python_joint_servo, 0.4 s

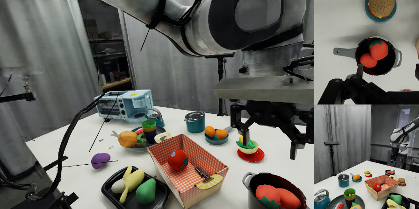R joints -46 28 10 -94 -7 123 -28, 538 -419 226, -1 -4 -100, 10 99 -4, 82. Camera 186 -465 464, 66 68 -31, 67 -72 -16
arm.servo_j([-0.804, 0.485, 0.177, -1.649, -0.120, 2.155, -0.491])
arm.gripper.move(0.082)

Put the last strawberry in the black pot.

arm.servo_j([-0.847, 0.245, 0.208, -1.821, -0.034, 2.071, -0.586])
arm.gripper.move(0.088)
